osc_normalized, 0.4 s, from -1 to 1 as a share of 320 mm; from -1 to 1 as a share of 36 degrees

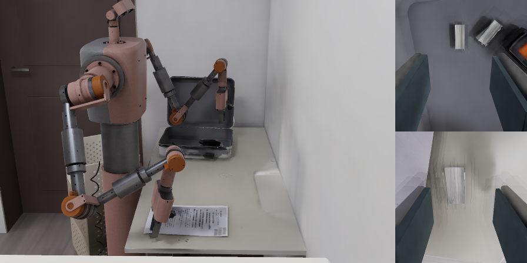R 232 -459 31, -24 -6 -97, 31 -95 -2, 33. L 412 417 143, 1 0 -100, -8 -100 0, 33. Camera 518 -1776 879, -10 93 -34, 99 10 0

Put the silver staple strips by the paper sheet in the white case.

[-0.010, 0.001, -0.003, -0.011, -0.037, 0.032, 0.17, 0.000, 0.000, 0.000, 0.000, 0.000, 0.000, 0.14]
